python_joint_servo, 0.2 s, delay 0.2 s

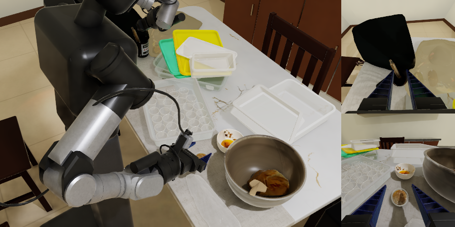R joints 52 -27 8 -122 5 -17 -70, 234 -268 79, 96 17 -24, 17 -99 0, 72. L joints -90 53 -103 -71 66 95 -46, 448 452 160, 0 82 -57, 100 0 -1, 36. Camera -289 -807 978, 42 58 -70, 81 -59 -1
right.servo_j([0.912, -0.471, 0.141, -2.131, 0.083, -0.303, -1.217])
right.gripper.move(0.072)
left.servo_j([-1.577, 0.925, -1.791, -1.244, 1.144, 1.667, -0.799])
left.gripper.move(0.036)

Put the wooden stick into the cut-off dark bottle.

right.gripper.move(0.073)
left.servo_j([-1.662, 0.942, -1.762, -1.312, 1.183, 1.760, -0.800])
